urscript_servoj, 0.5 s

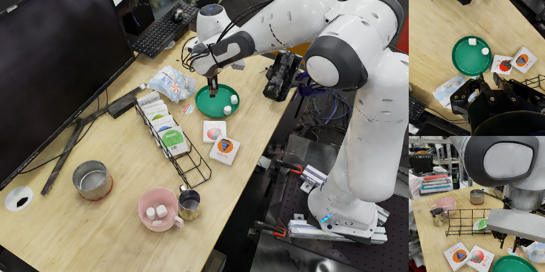R joints 6 14 -31 -124 8 136 -60, 506 -232 141, -2 -3 -100, -48 88 -2, 35. Camera 234 560 1030, 21 -54 -82, -93 -36 1
servoj([0.1125, 0.2372, -0.5381, -2.1687, 0.1481, 2.3690, -1.0426])
rq_move(154)

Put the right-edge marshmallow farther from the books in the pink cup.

servoj([-0.0985, 0.2231, -0.5433, -2.1918, 0.1935, 2.3769, -1.2596])
rq_move(156)
